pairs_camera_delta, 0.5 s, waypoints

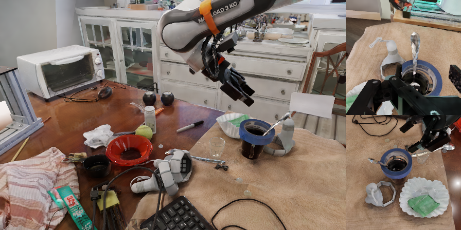R 234 -52 667, 77 63 7, -32 48 -82, 70. Camera 511, -1 -87 -50

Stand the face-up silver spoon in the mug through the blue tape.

position x=+1 y=-2 z=-1 rotation rx=-0.2 ry=-0.2 rz=+0.3 grip=-1
